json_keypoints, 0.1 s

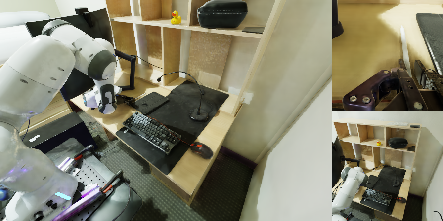R 639 244 14, 90 -13 -42, -14 -99 1, 21. Camera 91 -482 625, 61 46 -64, 58 -81 -2
{"arm": {"points": [531.1, 259.9, 65.0, 641.5, 264.5, 13.9, 635.9, 224.3, 14.3]}}

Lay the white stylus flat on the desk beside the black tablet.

{"arm": {"points": [524.2, 259.4, 75.7, 634.2, 265.6, 23.6, 628.3, 222.9, 23.8]}}
